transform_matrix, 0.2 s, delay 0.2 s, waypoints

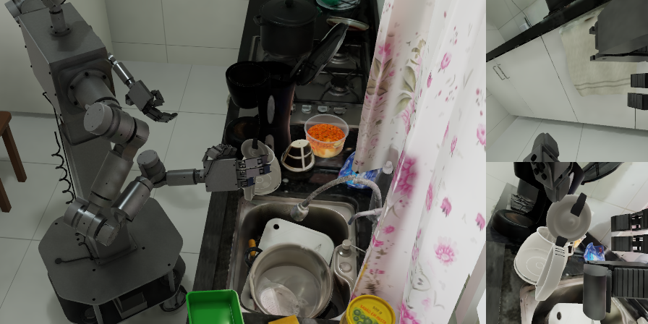R 370 -484 211, 81 52 -29, -49 86 18, 76, tips -59 -49 146, -80 -136 145, -57 -157 143, -5 -90 64. L 448 389 -170, 81 35 -47, 35 -93 -9, 122, tips -62 50 146, -92 188 127, -71 214 122, -11 105 32. Base. Head -40 50. Camera -362 -1685 1516, 38 62 -68, 86 -52 0
right matrix: -0.338 -0.486 0.806 0.370 0.004 0.855 0.518 -0.484 -0.941 0.179 -0.287 0.211; gripper: 0.076; thumb: -0.059 -0.049 0.146; index: -0.080 -0.136 0.145; middle: -0.057 -0.157 0.143; ring: -0.005 -0.090 0.064
left matrix: 0.471 0.352 0.809 0.448 0.094 -0.932 0.350 0.389 0.877 -0.088 -0.472 -0.170; gripper: 0.122; thumb: -0.062 0.050 0.146; index: -0.092 0.188 0.127; middle: -0.071 0.214 0.122; ring: -0.011 0.105 0.032
base: 0.000 0.000 0.000
head: -0.696 0.872

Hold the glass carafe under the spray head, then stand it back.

right matrix: -0.382 -0.494 0.781 0.372 0.063 0.829 0.555 -0.491 -0.922 0.262 -0.286 0.186; gripper: 0.078; thumb: -0.059 -0.050 0.146; middle: -0.057 -0.156 0.143
left matrix: 0.476 0.348 0.808 0.447 0.101 -0.934 0.342 0.389 0.873 -0.082 -0.480 -0.169; gripper: 0.124; thumb: -0.061 0.050 0.146
base: 0.000 0.000 -0.001
